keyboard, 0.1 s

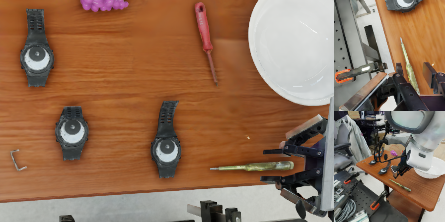R 341 645 5, -44 90 -1, 19 11 98, 36. Camera 719, 27 96 12, 96 -27 0

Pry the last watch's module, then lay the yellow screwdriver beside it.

> d3 f1 i1 q2 j1 x1
